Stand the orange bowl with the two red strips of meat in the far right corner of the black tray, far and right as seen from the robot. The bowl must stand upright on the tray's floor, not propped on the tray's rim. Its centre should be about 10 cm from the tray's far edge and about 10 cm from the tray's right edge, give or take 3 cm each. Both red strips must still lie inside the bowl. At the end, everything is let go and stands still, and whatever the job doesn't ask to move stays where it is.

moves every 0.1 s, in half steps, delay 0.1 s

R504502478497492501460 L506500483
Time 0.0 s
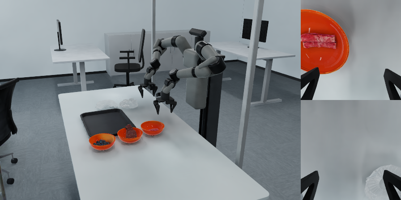C520 R498672742502600498407501463088e526585814 L526672660499600499594501534089e594584627

R506502453495482507460 L511498464
R513504428493474508465 L519498443
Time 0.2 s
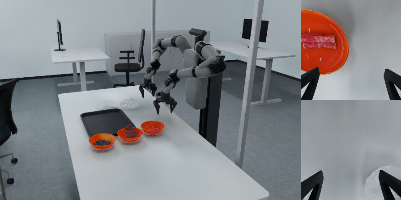C520 R499673741501600498408500460066e525586813 L526671659499600499594501533089e595583627

R513502417491470507485 L522500434
R507500428493474508500e470500459 L519500441e530462511
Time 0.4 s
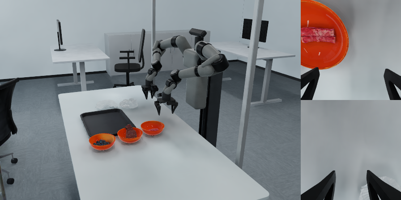C520 R501674732499600495413497450041e522589810 L528671653499600500595501533089e600580627

R508502431493476508500e472496456 L517500440e527462514
R503498422490474511500 L512492438
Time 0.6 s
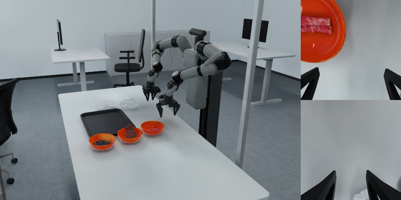C520 R503676727499600494417496444041e519589806 L532674649502600501594498533089e603577628

R502496424490474511500 L505486440495500507500
R507500428492474510500 L514492439
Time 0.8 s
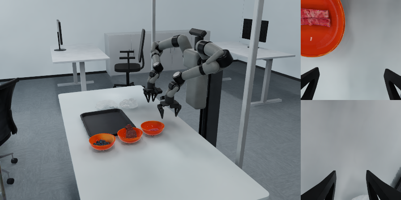C520 R503675721497600491421492439041e517590803 L532673645500600501594499533089e604575629

R510504425492472510500 L514494437
R510500427491474507500 L514496439
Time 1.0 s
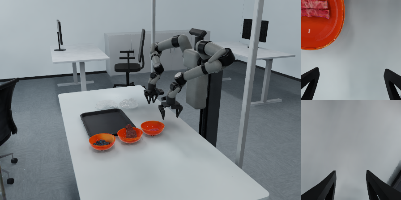C520 R504676713495599488429488431041e514592799 L534672639499600501595500533089e608573630

R512502428491474507500e477504451 L515496448
R508504426492474510500e479506448 L512496455
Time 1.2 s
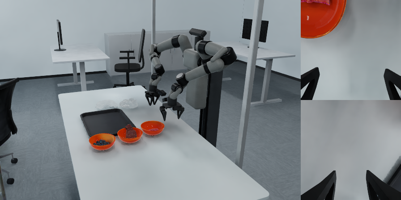C520 R506677708495599485435486426041e512593794 L535672635499600500594501533089e609572631

R509500429492476510500 L512496455
R510500425490474509500 L507498470
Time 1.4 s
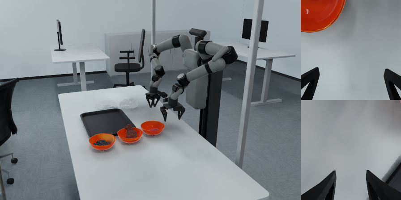C520 R507678703494598484440483422041e511594791 L536672632499600500594501533089e610571631

R510506425490472509500 L503498486
R510506431493476508500 L500498494
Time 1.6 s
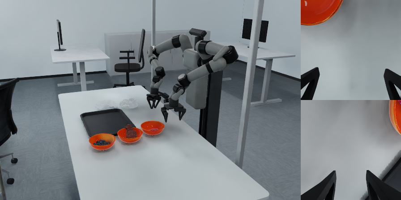C520 R507678696493598480447480418041e509595787 L537672630499600500594501534089e611571631

R515506431494476506500 L500498494
R511508436494478506500 L500498494
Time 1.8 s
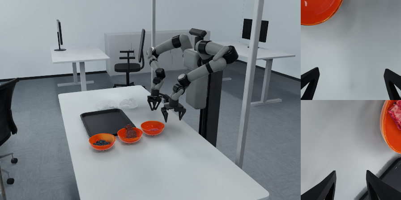C520 R508679690492597478454477414041e508597782 L537672630499600500594501534089e611571631

R512508443494480506500 L500498494
R511504453494482504500 L500498494
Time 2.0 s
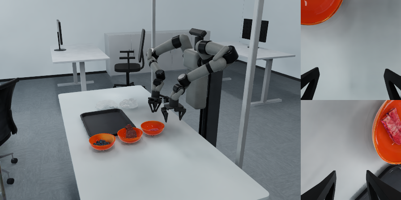C520 R509680684492597475462474411041e507599778 L537672630499600499594501534089e611571631

R508504460494486504500
R503502467494490504500
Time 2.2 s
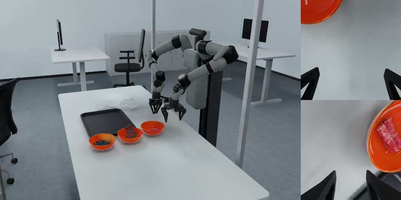C520 R510681681493596474466473410041e507600776 L537672630498600499594502533089e611571631

R505502470494490504500
R503500474495492502500
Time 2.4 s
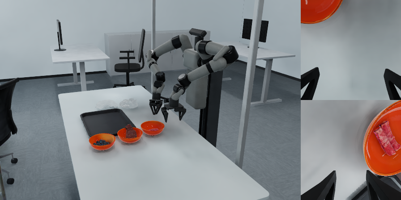C520 R510682679492596473469472409041e507600775 L537671630498600499594502533089e611571631

R502500477497494503500
R501498479497494503500
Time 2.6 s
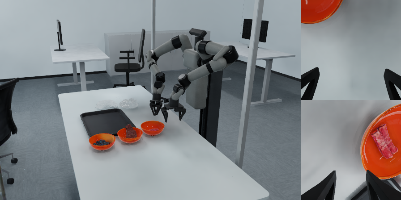C520 R511682677493596472471471409041e506601773 L537671630498600499594502533089e611571631

R503498480497494503500
R502498482497494503500
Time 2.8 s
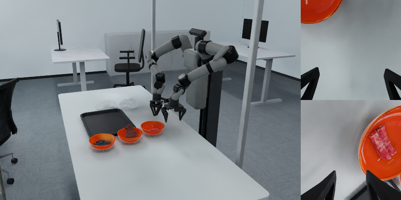C520 R511682676493596472472471408041e506601772 L537671629498600499594502533089e611571631

R502500482495494502500
R502498484496496501500
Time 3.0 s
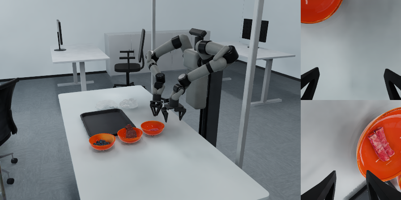C520 R511683675493596471473471408041e506601772 L537671629498600499594502533089e611571631

R500498487
R500496489
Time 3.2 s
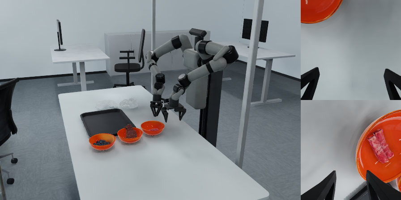C520 R511683675493595471474470408041e506602772 L537671629498600499594502533089e611571631

R501496492
R501496492
R501496492
R501496492
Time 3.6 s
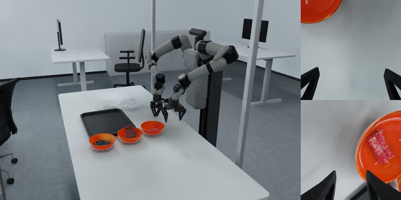C520 R512683674493595471475470408041e506602771 L537671629498600499594502533089e611571631

R499498496
R497498497
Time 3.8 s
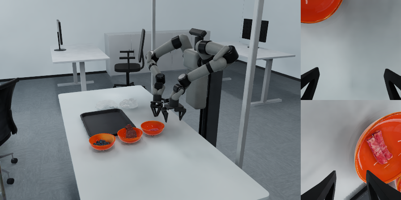C520 R512683674493595470475470408041e506602771 L537671629498600499594502533089e611571631

hold
hold
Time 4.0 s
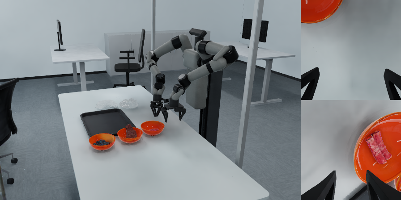C520 R512683674493595470475469408041e506602771 L537671629498600499594502533089e611571631

hold
hold
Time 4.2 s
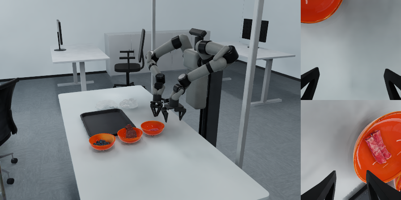C520 R512683674493595470475469408041e506602771 L537671629498600499594502533089e611571631

R499518491
R498532482501500503500
R501536481
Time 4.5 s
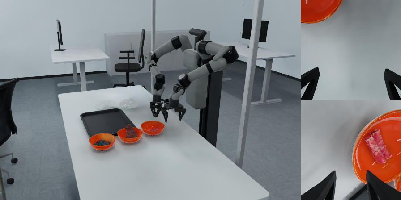C520 R510685673492595470475469408041e506603770 L537671629498600499594502533089e611571631

R507526481
R503518491
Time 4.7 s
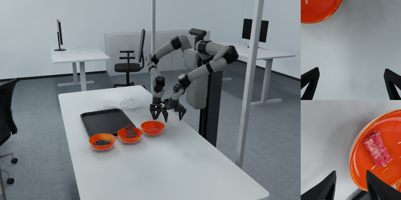C520 R510687670491595470475469408041e507606768 L537671629498600499594502533089e611571631

R504516495
R501516496
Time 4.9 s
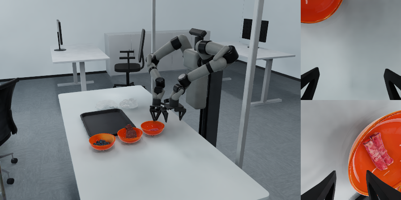C520 R510689670491595470475469408041e507607766 L537671629498600499594502533089e611571631

R503516497
R505514498
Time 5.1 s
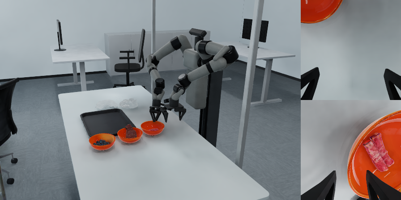C520 R510691669491595470475469408041e507608766 L537671629498600499594502533089e611571631

R503512497
R503512497
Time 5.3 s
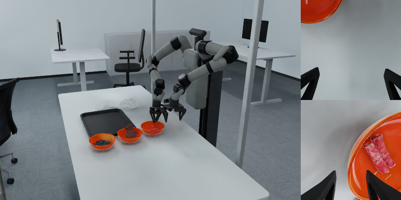C520 R510692669492595470475469408041e507609765 L537671629498600499594502533089e611571631

R503512497
R503510497
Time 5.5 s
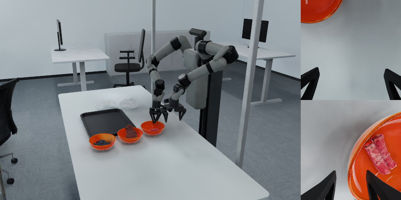C520 R510692668491595470475469408041e507609765 L537671629498600499594502533089e611571631

R504508499
R504504501
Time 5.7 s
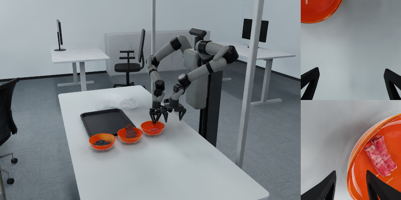C520 R510693668492595470475469408041e507610764 L537671629498600499594502533089e611571631

R504502501
hold
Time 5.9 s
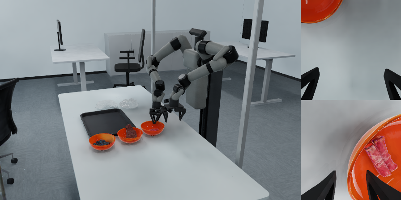C520 R510693668492595470475469408041e507610764 L537671629498600499594502533089e611571631

hold
R502502501500498500460
R502502501500498500460
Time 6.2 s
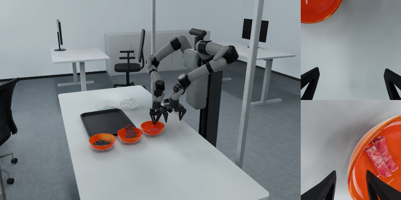C520 R510694668492595470475469408034e507610764 L537671629498600499594502533089e611571631

R500500500500500500473
R497500501500500500493
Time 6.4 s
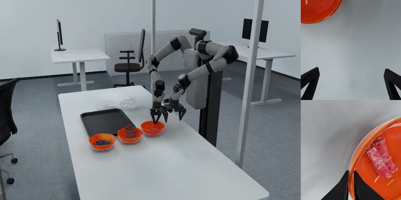C520 R510693668492595470476469408003e507610764 L537671629498600499594502533089e611571631

hold
hold
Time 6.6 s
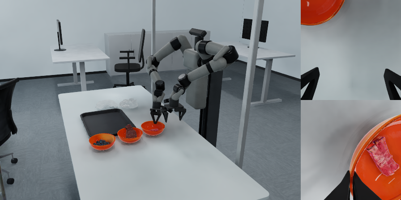C520 R510693668492595470476469408003e507610764 L537671629498600499594502533089e611571631

hold
R500482500
R500464500
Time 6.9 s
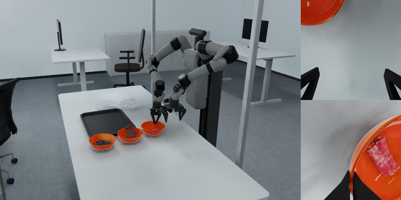C520 R511693668492595470476469408003e507609765 L537671629498600499594502533089e611571631

R489444507
R473430509
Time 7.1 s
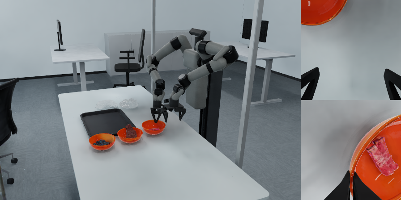C520 R511690669493595470476469408003e507608765 L537671629498600499594502533089e611571631

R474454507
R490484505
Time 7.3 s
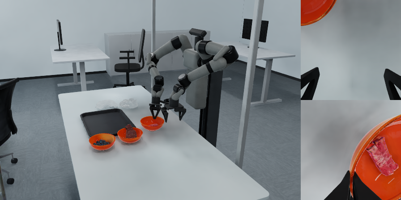C520 R508684669492595470476469408003e506604767 L537671629498600499594502533089e611571631

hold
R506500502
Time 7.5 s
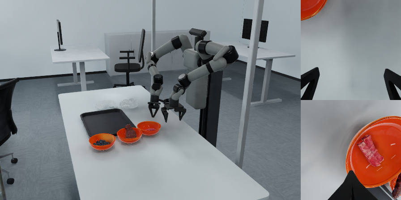C520 R507683669491595469476468408000e506603768 L537671629498600499594502533089e611571631

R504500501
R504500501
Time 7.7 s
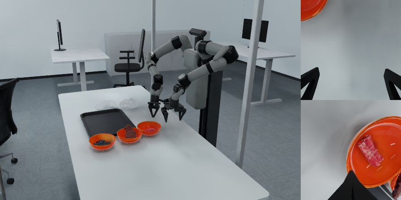C520 R507683669491595469476468408000e506603768 L537671629498600499594502533089e611571631

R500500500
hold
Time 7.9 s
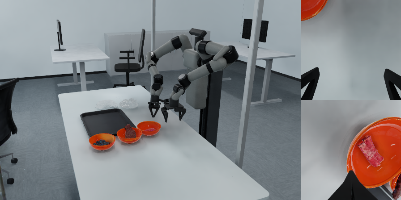C520 R507683669492595470476469408000e506603768 L537671629498600499594502533089e611571631

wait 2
R500500500500500500540
R500500500500500500540
R498500499500500500533
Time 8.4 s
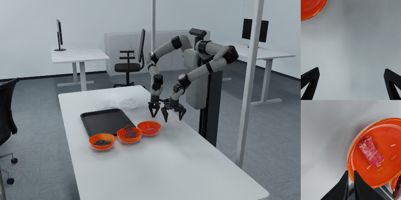C520 R507683669492595470476469408017e506603768 L537671629498600499594502533089e611571631

R500500500500500500512
hold
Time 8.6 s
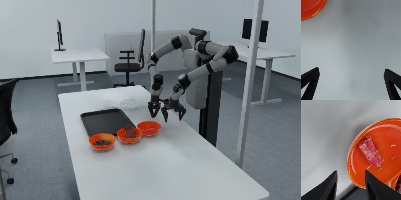C520 R507683669492595470476469408037e506603768 L537671629498600499594502533089e611571631

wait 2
R494520500
R492534497
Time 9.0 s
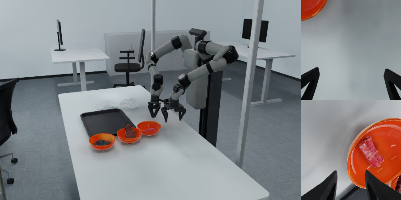C520 R507683669492595470476469408038e506604768 L537671629498600499594502533089e611571631

R492542497
R498532493
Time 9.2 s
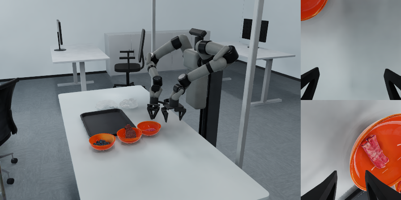C520 R506688670492595471475470408038e506605767 L537671629498600499594502533089e611571631

R498518493
R501514492
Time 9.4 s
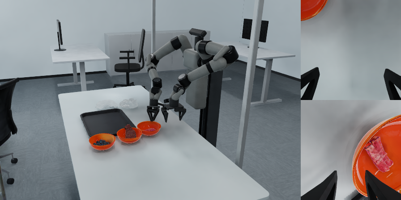C520 R506690670492595471475470408038e507607767 L537671629498600499594502533089e611571631

R501514492
R501516492
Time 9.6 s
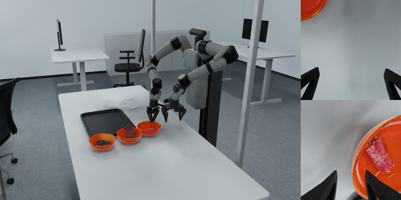C520 R505691669492595471475470408038e507608766 L537671629498600499594502533089e611571631

R501512492
R501510492
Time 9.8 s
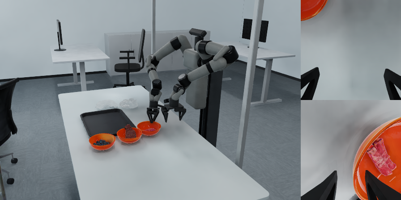C520 R505693669492595471475470408038e507608765 L537671629498600499594502533089e611571631

R501510492
R500512494
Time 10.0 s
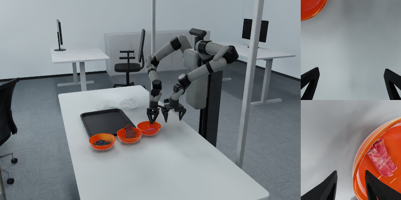C520 R505693669492595471475470408038e507609765 L537671629498600499594502533089e611571631

R500510494
R502506494
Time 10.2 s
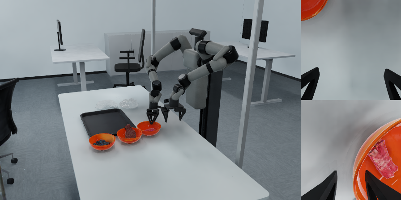C520 R505694668492595471475470408038e507610765 L537671629498600499594502533089e611571631

R502502494
R501500496
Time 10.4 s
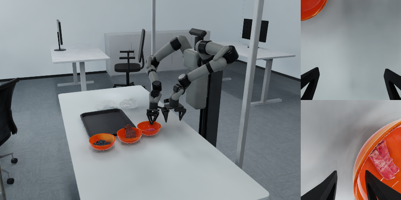C520 R505695668492595471475470408038e507610764 L537671629498600499594502533089e611571631

hold
hold
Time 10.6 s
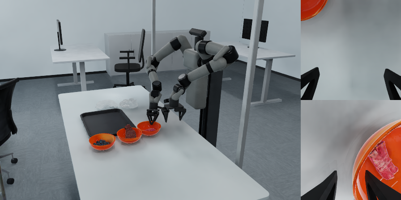C520 R505695668492595470475469408038e507610764 L537671629498600499594502533089e611571631

hold
hold
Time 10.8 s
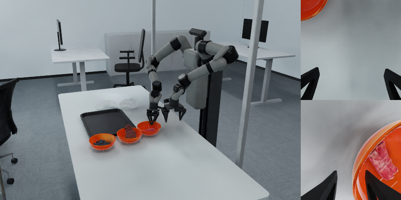C520 R505695668492595470476469408038e507610764 L537671629498600499594502533089e611571631

R500500500500502500462
R501500498500502500462
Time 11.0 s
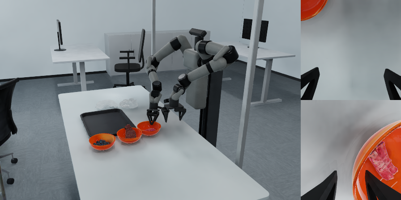C520 R505695668492595470476469408032e507610764 L537671629498600499594502533089e611571631

R501500498500500500475
R498500499500502500495
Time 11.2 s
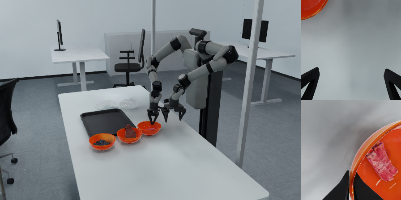C520 R506695668492595470476469408004e507610764 L537671629498600499594502533089e611571631

hold
hold
